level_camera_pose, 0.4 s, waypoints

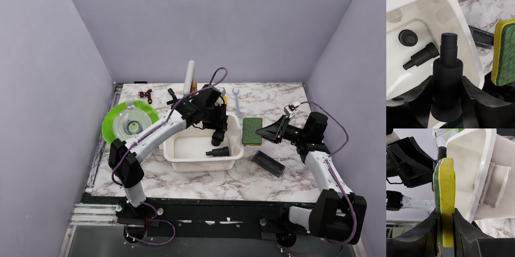R 242 723 435, -85 13 51, 27 94 21, 13. L 93 733 468, 56 74 37, 82 -43 -38, 37. Camera 974, -2 85 53, 100 3 0
R560681359415513551527594521013 L523683367556574537582457462037

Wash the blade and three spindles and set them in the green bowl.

R550685368420531551547585522000 L525675371558568544581447475000
